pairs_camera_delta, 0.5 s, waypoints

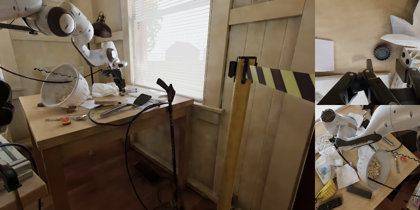R -260 -106 1232, 21 88 42, -61 -22 76, 43. Camera 283, 0 -96 -28

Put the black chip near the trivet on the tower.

position x=-1 y=+25 z=+7 rotation rx=+0.1 ry=-0.2 rz=-0.2 grip=-1
